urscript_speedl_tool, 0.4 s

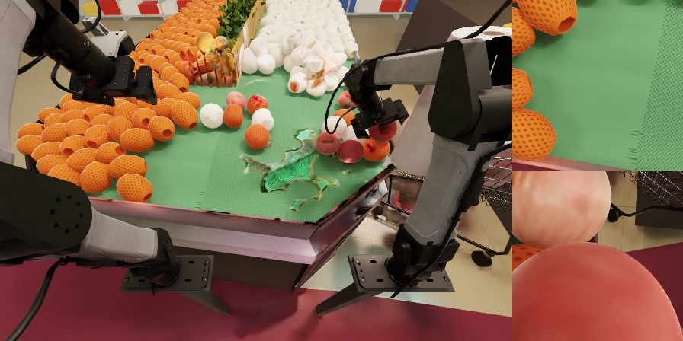R 388 443 518, 65 75 14, 76 -64 -10, 94. L -278 235 397, -1 88 47, 100 1 -1, 94. Camera 511, -3 78 63, 100 4 0

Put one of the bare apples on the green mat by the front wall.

speedl(in_tool([0.001, 0.002, -0.002, 0.00, 0.01, 0.00]), a=5) # right
rq_move(14) # right
speedl(in_tool([0.000, 0.000, 0.000, 0.00, 0.00, 0.00]), a=5) # left
rq_move(0) # left
